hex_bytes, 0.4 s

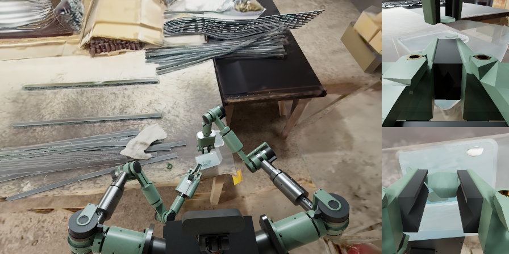R 59 1223 626, 1 100 0, 98 -1 18, 24. L 17 1242 534, 46 12 88, 89 -1 -46, 0. Camera 1321, -2 84 55, 100 2 0

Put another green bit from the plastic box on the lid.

C418A885B8A8ACF4B2C178008008007FF800801FFF
